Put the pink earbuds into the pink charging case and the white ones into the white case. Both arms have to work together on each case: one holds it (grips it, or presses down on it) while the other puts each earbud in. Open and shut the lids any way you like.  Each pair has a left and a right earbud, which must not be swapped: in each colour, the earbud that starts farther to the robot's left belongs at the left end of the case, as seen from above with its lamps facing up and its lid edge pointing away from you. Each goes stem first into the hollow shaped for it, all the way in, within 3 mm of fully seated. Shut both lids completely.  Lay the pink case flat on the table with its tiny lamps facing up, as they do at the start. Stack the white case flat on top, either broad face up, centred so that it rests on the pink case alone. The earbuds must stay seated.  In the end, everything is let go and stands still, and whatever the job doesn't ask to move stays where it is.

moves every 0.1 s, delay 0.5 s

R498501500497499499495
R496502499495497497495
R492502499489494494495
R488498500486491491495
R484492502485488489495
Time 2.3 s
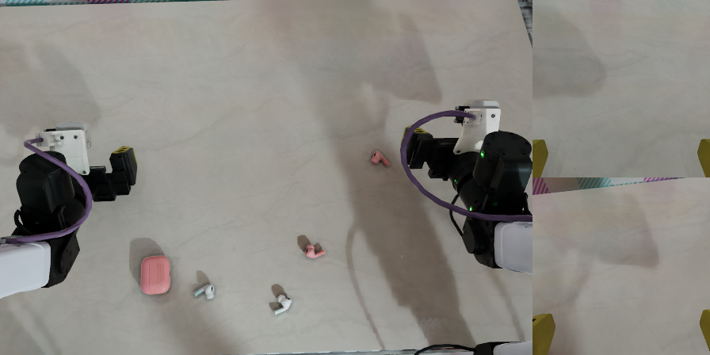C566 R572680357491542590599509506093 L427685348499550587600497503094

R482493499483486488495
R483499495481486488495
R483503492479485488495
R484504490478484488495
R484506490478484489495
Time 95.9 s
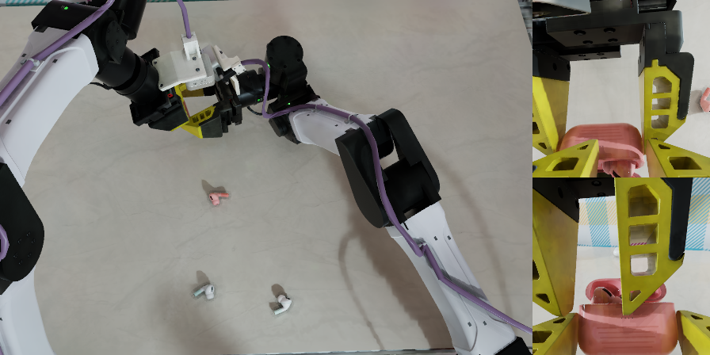C566 R461674363407496465465505593060 L464669358537592513529502404029

L495486463497508490509
R501502500 L499497454496511484505
R501502500 L506502453496514478500
R501502500 L514509462498515474500
R501502500 L520512472501515471500
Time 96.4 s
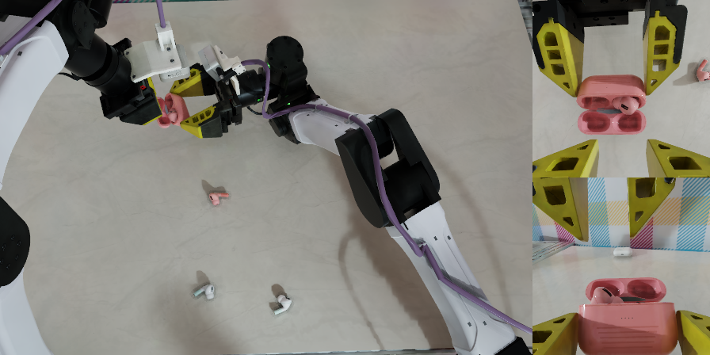C566 R461674363407496465465504593060 L455660354533593514531503405032

R501502500 L523515479504514469500
R501502500 L524514482505513468500
R501502500 L526514487508512467500
R501502500 L526513491509511467500
R501502500 L522504498509508473500
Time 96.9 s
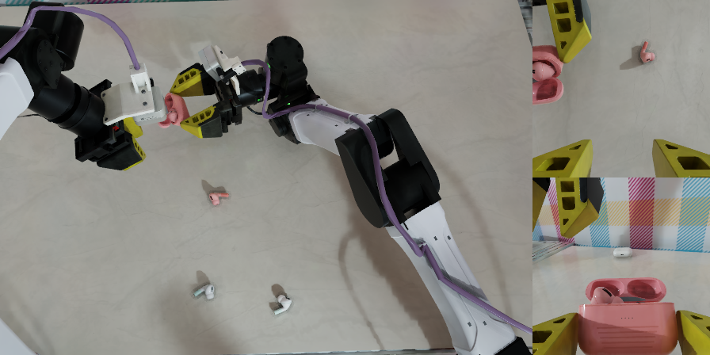C566 R461674363407496465465504593060 L453665335549587502519492402037

L521503506508506476500
R500502499 L520507511506504479500
R500502499 L519514508503503480500
L517517506500503482500
L515513505500502484500
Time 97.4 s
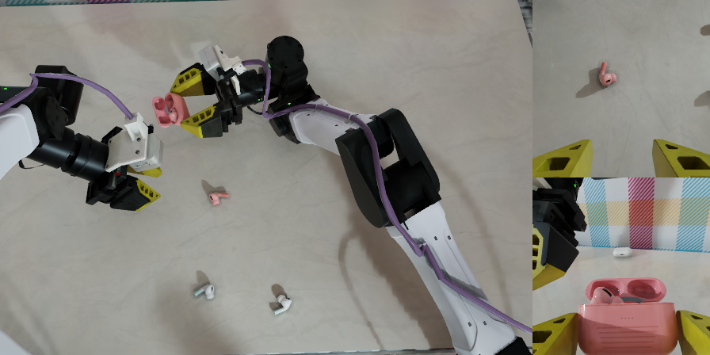C566 R461674363406496465465504593060 L458676326571570496503491400037

L514508506500502486500
L513507505499502487500
L513508504498502488500
L512509503497502488500
L512508502497502488500
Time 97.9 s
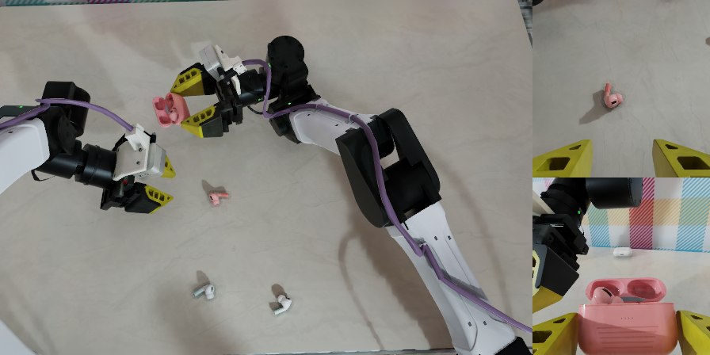C566 R461674363407496465464504593060 L462681329580560499499500400037

L511507501496501489500
L510505500496501490500
L509503498496501491500
L509502497495501491500
L508503496494501492500
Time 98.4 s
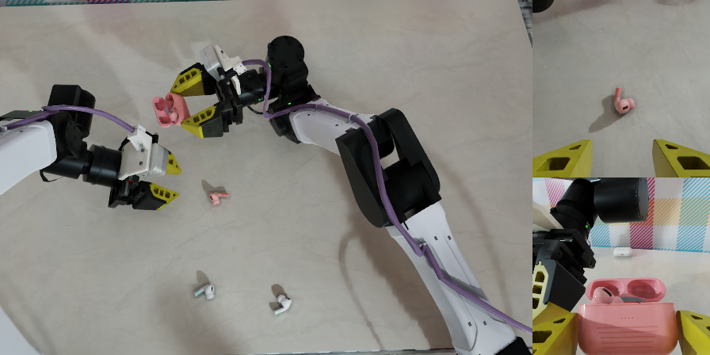C566 R461674363407496465464504593060 L463683332583556500498503400037

L508503496494501492500
L508503496494501492500
L507501496495501493500
L506498498497501494500
L504496499499501496500
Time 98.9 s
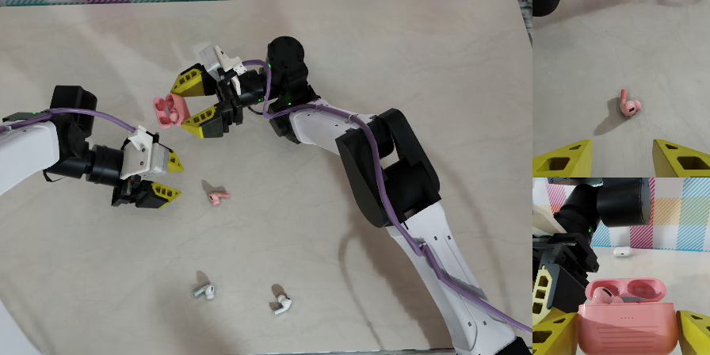C566 R461674363407496465464504593060 L464684333584554501498505400037

L503497499
L501498500
hold
hold
hold
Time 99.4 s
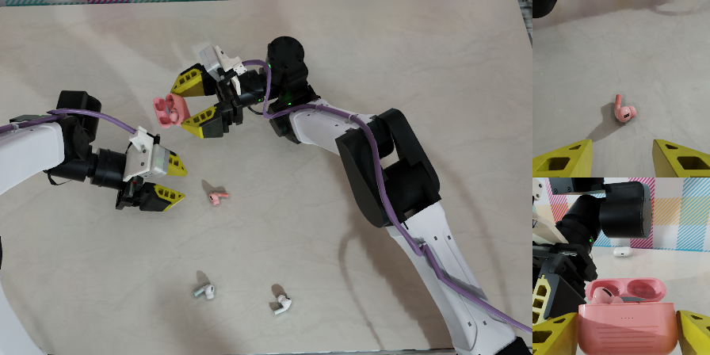C566 R461674363407496465464504593060 L465685332587549498498500400037

L505505500
L511510499
L518517499500501501500
L519521498
L516522500
